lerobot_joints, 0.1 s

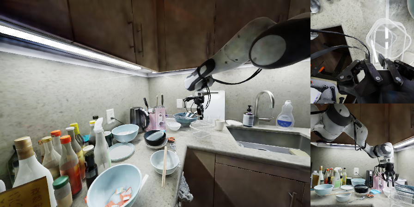R joints -6 39 -26 -77 10 109 131, 634 -317 335, -11 -7 -99, 32 -95 3, 35. Camera 260 403 572, 79 -59 -15, -60 -80 -5
{"j1.pos": -5.5, "j2.pos": 39.3, "j3.pos": -26.3, "j4.pos": -76.9, "j5.pos": 10.5, "j6.pos": 109.3, "j7.pos": 131.3, "grip.pos": 40}

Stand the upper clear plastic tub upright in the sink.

{"j1.pos": -6.7, "j2.pos": 41.6, "j3.pos": -25.5, "j4.pos": -76.8, "j5.pos": 11.4, "j6.pos": 112.1, "j7.pos": 130.2, "grip.pos": 40}
